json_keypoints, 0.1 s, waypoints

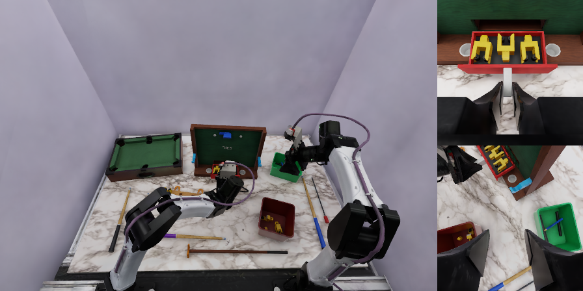R 383 -278 223, 43 66 -62, 84 -55 0, 57. L 411 -50 56, 92 -6 -38, -7 -100 -1, 12. Camera -96 -5 840, 68 -2 -73, -2 -100 1
{"right": {"points": [331.8, -356.4, 297.6, 350.7, -256.4, 223.1, 415.4, -298.7, 222.9]}, "left": {"points": [300.3, -43.1, 101.4, 410.1, -66.0, 55.7, 412.2, -34.1, 55.9]}}

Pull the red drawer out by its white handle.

{"right": {"points": [332.4, -356.7, 298.4, 350.4, -256.2, 224.1, 416.2, -298.9, 223.7]}, "left": {"points": [283.8, -39.9, 108.3, 394.0, -56.6, 62.8, 395.2, -36.6, 62.9]}}
